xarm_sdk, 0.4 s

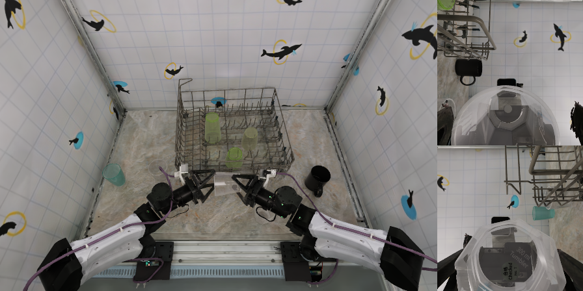R 183 -30 237, 54 84 -4, -2 -4 -100, 71. L 193 50 243, 52 -86 -2, 2 -1 100, 95. Camera -171 15 971, 57 2 -82, 0 -100 -2
right.set_servo_cartesian([183.3, -30.3, 237.1, -92.4, 0.0, -32.4])
right.set_gripper_position(630)
left.set_servo_cartesian([192.5, 50.1, 243.3, 91.0, 0.8, 31.0])
left.set_gripper_position(842)

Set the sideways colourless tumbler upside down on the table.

right.set_servo_cartesian([190.2, -34.1, 213.7, -99.4, -8.8, -26.0])
right.set_gripper_position(579)
left.set_servo_cartesian([228.5, 80.1, 240.2, 91.5, 1.1, 37.9])
left.set_gripper_position(850)
